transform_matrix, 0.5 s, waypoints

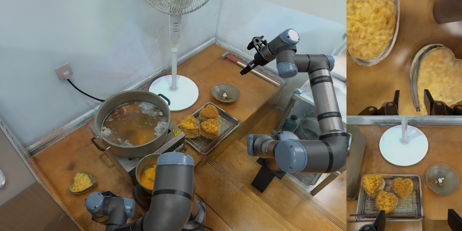R 373 -429 548, 49 -2 -87, 0 -100 3, 87. L 389 529 112, 0 0 -100, -78 -63 1, 38. Camera -78 540 1390, 45 -44 -78, -69 -72 0
right matrix: 0.873 0.002 0.488 0.373 0.015 -1.000 -0.023 -0.429 0.488 0.028 -0.872 0.548; gripper: 0.087
left matrix: 0.629 -0.778 -0.004 0.389 -0.778 -0.629 -0.004 0.529 0.001 0.006 -1.000 0.112; gripper: 0.038

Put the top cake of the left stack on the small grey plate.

left matrix: 0.629 -0.778 -0.004 0.389 -0.778 -0.629 0.001 0.529 -0.003 0.003 -1.000 0.196; gripper: 0.087
